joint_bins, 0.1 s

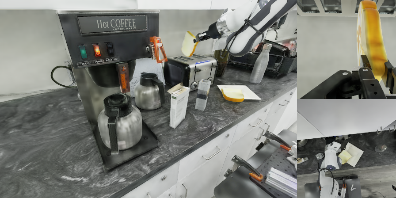R joints -18 3 7 -138 -20 206 12, 674 -64 304, 89 -3 -45, 2 100 -2, 18. Camera 49 634 426, 75 -43 -49, -51 -86 -3

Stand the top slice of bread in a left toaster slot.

127 130 129 130 124 123 131 1
